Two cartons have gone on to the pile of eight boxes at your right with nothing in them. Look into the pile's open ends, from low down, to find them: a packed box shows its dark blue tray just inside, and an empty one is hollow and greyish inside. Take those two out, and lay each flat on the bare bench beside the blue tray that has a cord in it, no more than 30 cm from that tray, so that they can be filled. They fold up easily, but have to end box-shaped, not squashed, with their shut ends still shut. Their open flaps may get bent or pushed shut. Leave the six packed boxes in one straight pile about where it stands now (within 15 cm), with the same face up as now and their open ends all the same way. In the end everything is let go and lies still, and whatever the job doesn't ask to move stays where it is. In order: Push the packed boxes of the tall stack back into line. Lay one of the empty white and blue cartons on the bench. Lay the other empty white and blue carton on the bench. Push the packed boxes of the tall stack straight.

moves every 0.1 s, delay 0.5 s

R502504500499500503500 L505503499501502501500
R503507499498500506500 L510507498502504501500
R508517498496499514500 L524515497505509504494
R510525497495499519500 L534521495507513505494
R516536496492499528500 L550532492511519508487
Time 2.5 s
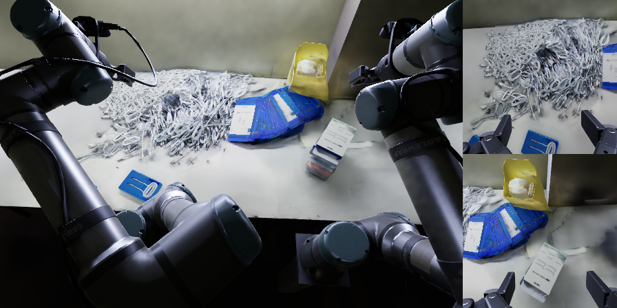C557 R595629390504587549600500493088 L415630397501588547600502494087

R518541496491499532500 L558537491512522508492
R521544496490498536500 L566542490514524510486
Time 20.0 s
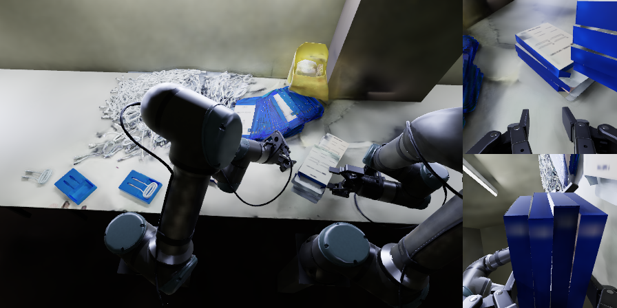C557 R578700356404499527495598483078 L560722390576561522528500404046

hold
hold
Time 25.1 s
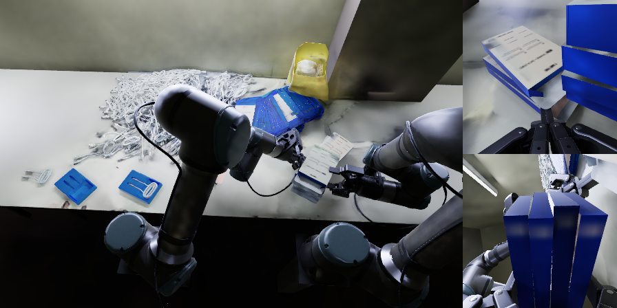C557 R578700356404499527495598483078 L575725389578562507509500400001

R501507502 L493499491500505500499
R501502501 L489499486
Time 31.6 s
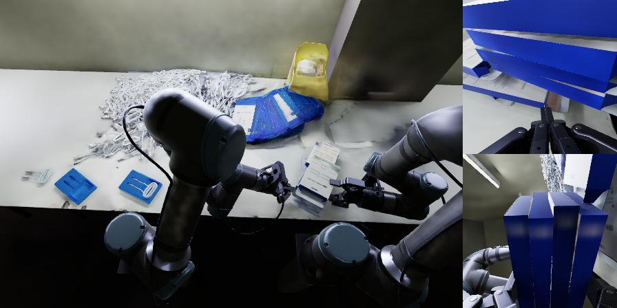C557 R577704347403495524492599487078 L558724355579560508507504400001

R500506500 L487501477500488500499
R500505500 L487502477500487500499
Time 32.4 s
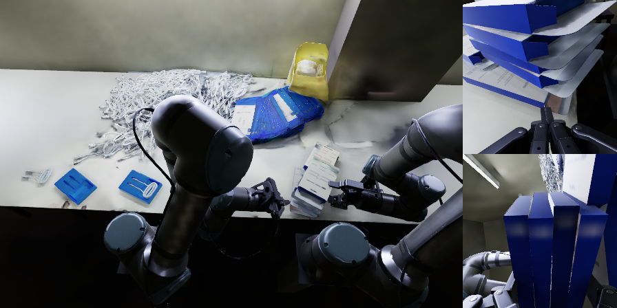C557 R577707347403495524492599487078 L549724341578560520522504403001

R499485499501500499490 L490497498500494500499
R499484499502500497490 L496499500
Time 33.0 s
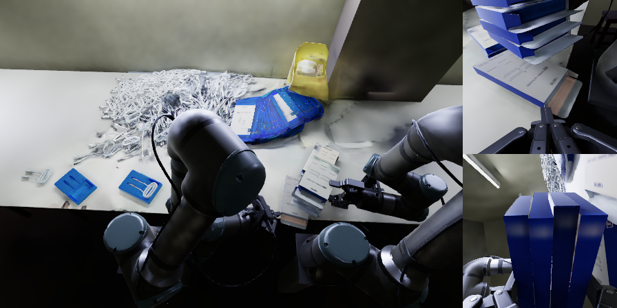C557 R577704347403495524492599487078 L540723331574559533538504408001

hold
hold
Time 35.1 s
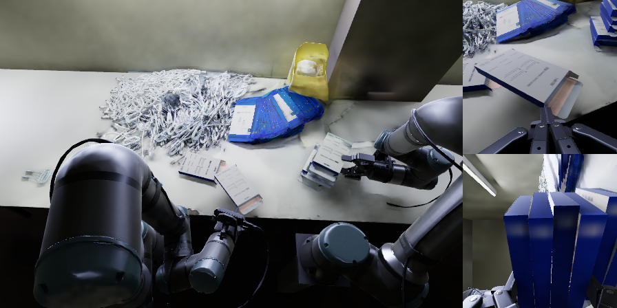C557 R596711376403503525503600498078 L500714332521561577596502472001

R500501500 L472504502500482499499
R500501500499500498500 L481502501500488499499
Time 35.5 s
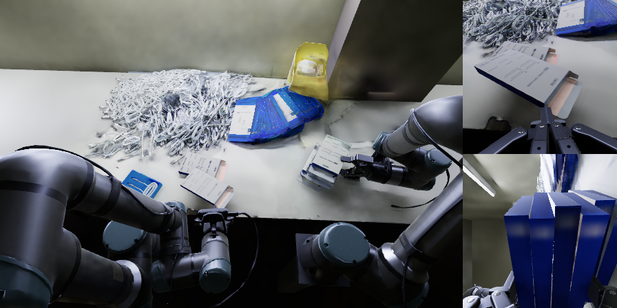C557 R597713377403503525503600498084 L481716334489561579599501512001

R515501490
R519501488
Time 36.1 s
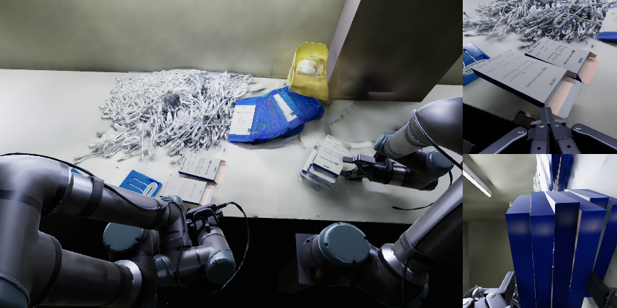C557 R598714375403506525505600496087 L470717335473561574594500535001

hold
hold
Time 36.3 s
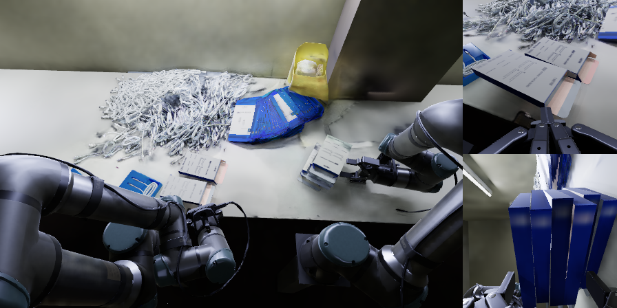C557 R601714373403506525505600496087 L470717335473561574594500535001

R501501501500500500460 L500505500500502500499
R501501501500500500460 L500511500
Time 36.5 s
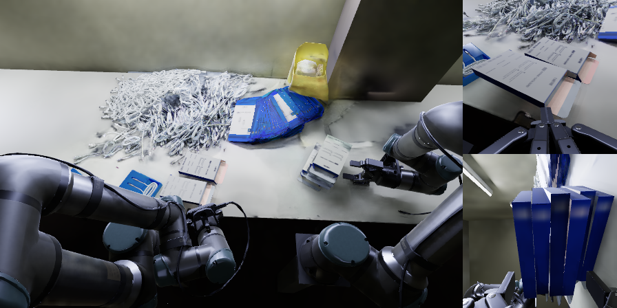C557 R604714371403506525505600496087 L470717335473561574594500535001

R500502500500500500460 L498520500500504501499
R500501500500500500466 L498523501500505501499
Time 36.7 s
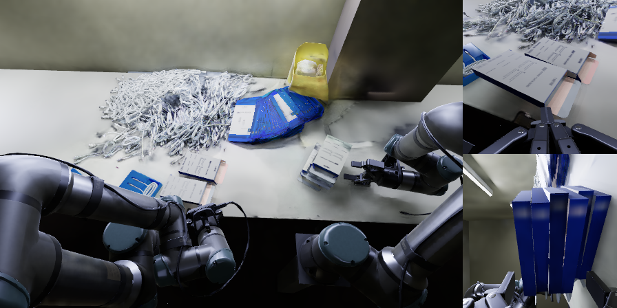C557 R604714371403506525505600496087 L470717336473561574594500535001

R497501501500500500481 L497522500500504501499
R494500503500500500490 L498518500
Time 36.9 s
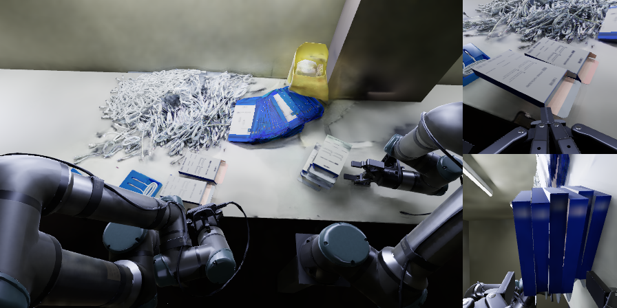C557 R604714371403506525505600496087 L470717336473561574594500535001

R491499505 L499515500
R490498505501500501500 L499514500
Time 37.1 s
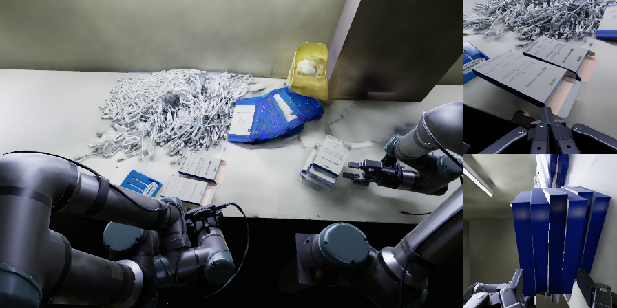C557 R604714371403506525505600496062 L471720336474561575594499533001

R490498506 L499508500500500500514
R490498506 L498503499500500500512
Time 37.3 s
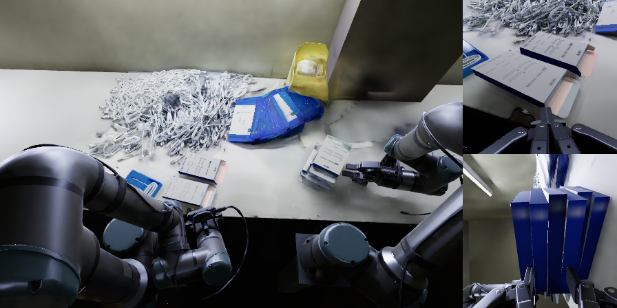C557 R604714371403506525505600497041 L470724336476561575595500530001

R490499505500500501500 L499500499500500500511
R491499504
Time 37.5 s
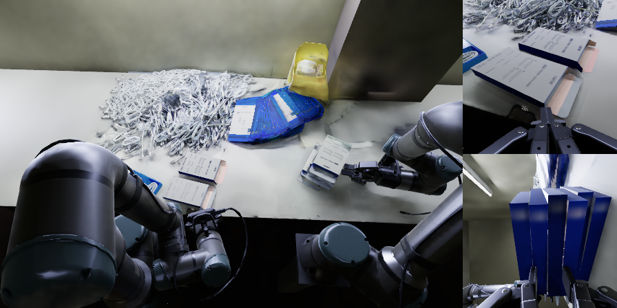C557 R603714372403506525505600496035 L470727336477561576596500529001

R495499502
R498500501
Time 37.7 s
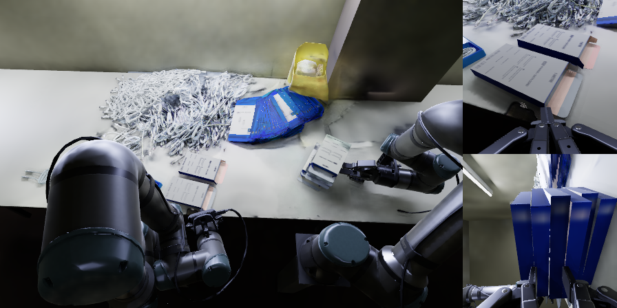C557 R601714373403505525505600497035 L470729336477561576596500529001

hold
hold
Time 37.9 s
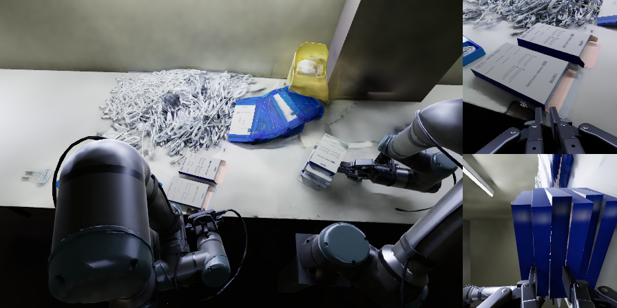C557 R600714374403504525504600497035 L470730336477561576596500529013

R504500499 L500494498
R508500498 L501488497
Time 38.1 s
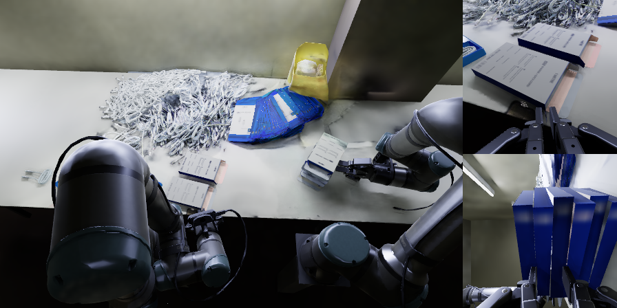C557 R598713375403504525503600498035 L470730336477561576596500529013

R519499496 L509472494500500500523
R526498494 L515462493500500500523
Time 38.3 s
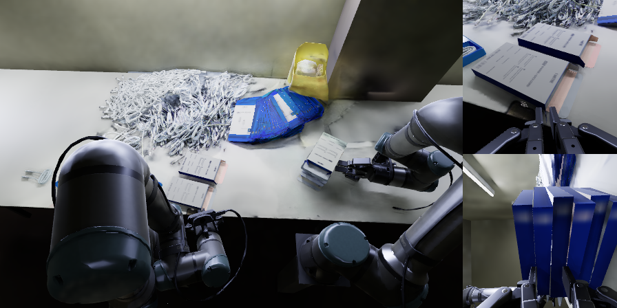C557 R598713375403504525503600498035 L470730336477561576596500529013

R532489493500500501524 L524454493500500499540
R532482492500500501524 L526457495500500499540
R530477493501500500540 L522468497500500499540
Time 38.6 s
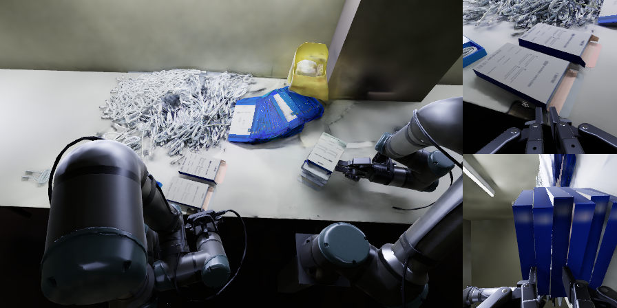C557 R599713375403504525503600498035 L470729335477561576596500529013

R527477494501500500531 L515478498500500500537
R519482496500500500527 L506491499499500500524
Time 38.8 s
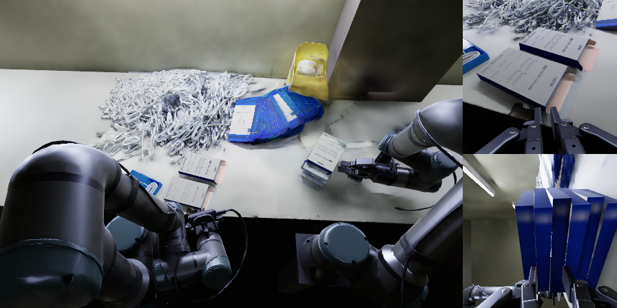C557 R602713374403504525503600498035 L471724334476561576596501529021

R513488497500500500515 L503496499499500500512
R505495498500500500507
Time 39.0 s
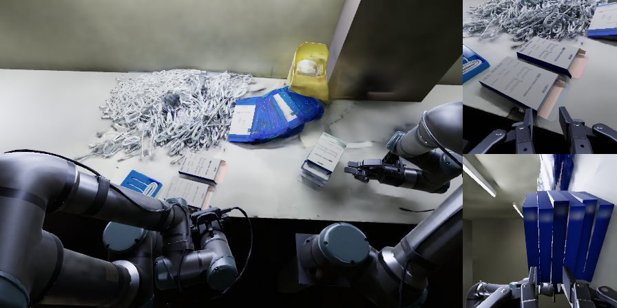C557 R608711372403503525503600498042 L475715333476561576596500529044

R503497499
hold
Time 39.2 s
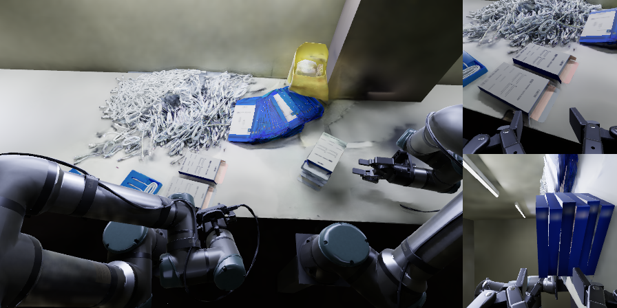C557 R613707371403503525503600498066 L479709332477561576596500529069

hold
hold
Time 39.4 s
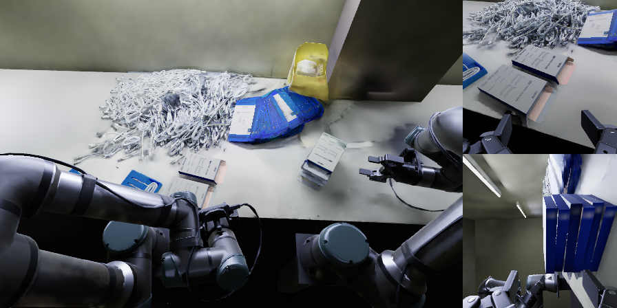C557 R616704370403503525502600498084 L481708332477561575596500529087

hold
hold
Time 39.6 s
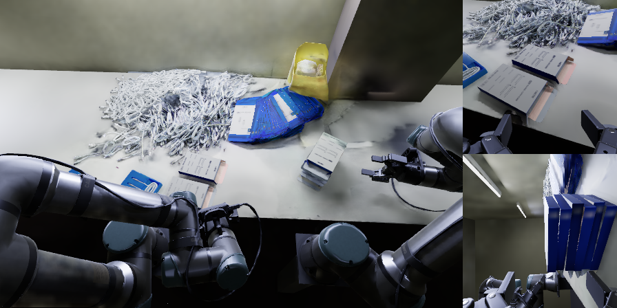C557 R617703370403503525503600498088 L481708332477562575596500529087

hold
hold
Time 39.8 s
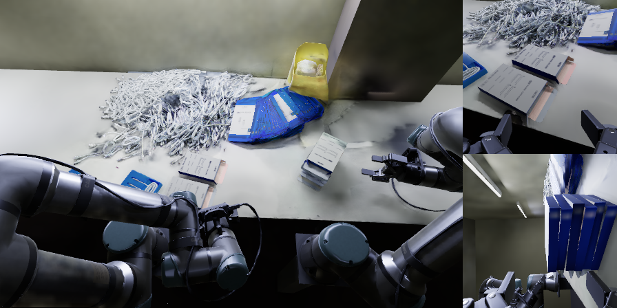C557 R617703370403503525502600498088 L481708332477562575596500529087

hold
hold
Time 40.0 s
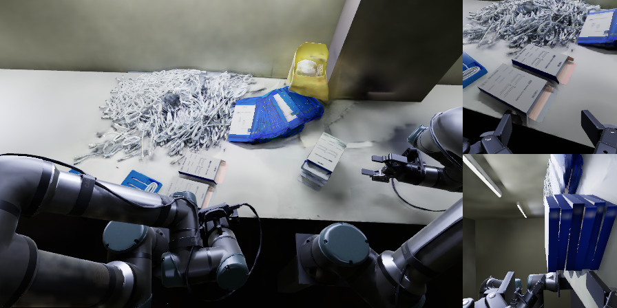C557 R617702370403503525502600498088 L481708332477562575596500529087

hold
hold
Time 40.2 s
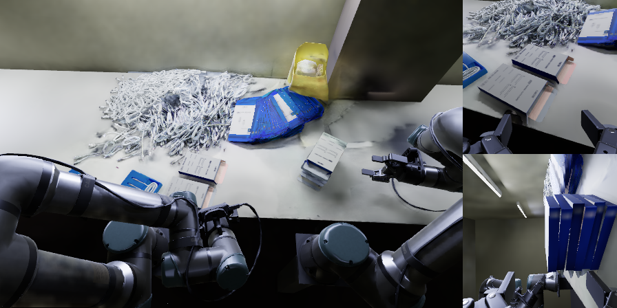C557 R617702370403503525502600498088 L481708332477562575596500529087

hold
hold
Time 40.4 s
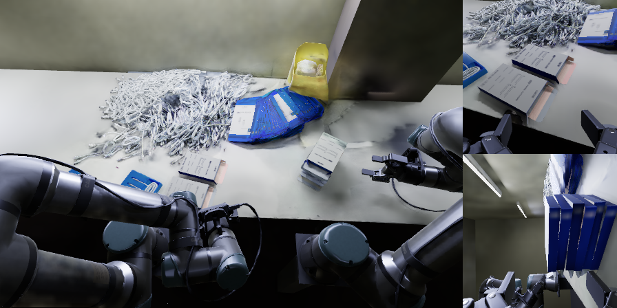C557 R617702370403503525502600498088 L480708332477562575596500529087

hold
hold
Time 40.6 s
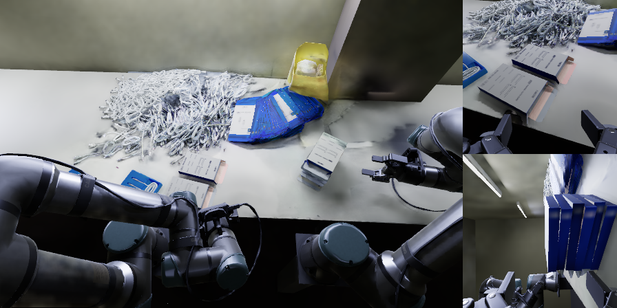C557 R617703370403503525502600498088 L480708332477562575596500529087

done
